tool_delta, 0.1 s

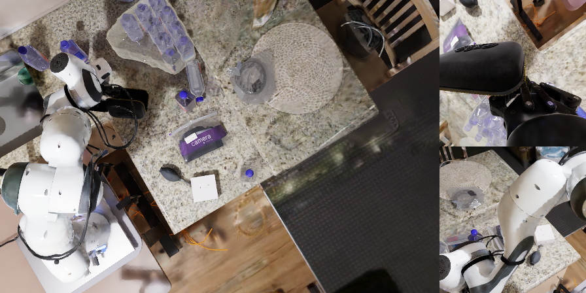R -409 1413 348, 21 98 -5, -97 22 14, 8. Camera 1570, 0 99 11, 100 0 0

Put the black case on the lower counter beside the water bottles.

R496520540500498501492
